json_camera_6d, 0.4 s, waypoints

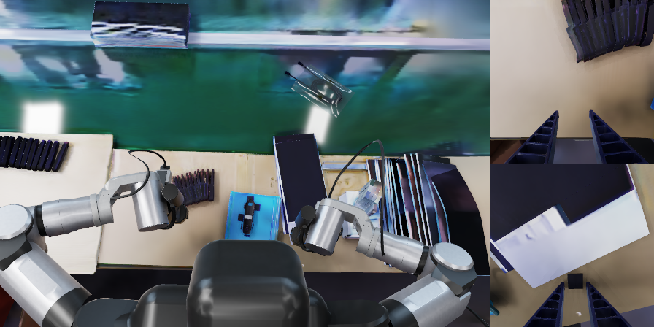R 183 246 1239, -1 30 95, 94 33 -10, 27. L -209 153 1180, 0 22 98, 100 1 0, 37. Camera 1268, 0 -30 -95
{"right": {"position": [0.183, 0.246, 1.239], "rotation": [0.345, -0.895, 0.283, 0.939, 0.331, -0.097], "gripper": 0.027}, "left": {"position": [-0.209, 0.153, 1.180], "rotation": [0.008, -0.976, 0.218, 1.000, 0.008, -0.002], "gripper": 0.037}}

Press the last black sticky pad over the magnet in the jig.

{"right": {"position": [0.184, 0.246, 1.239], "rotation": [0.340, -0.897, 0.282, 0.941, 0.326, -0.096], "gripper": 0.008}, "left": {"position": [-0.210, 0.153, 1.180], "rotation": [0.007, -0.976, 0.218, 1.000, 0.007, 0.000], "gripper": 0.038}}
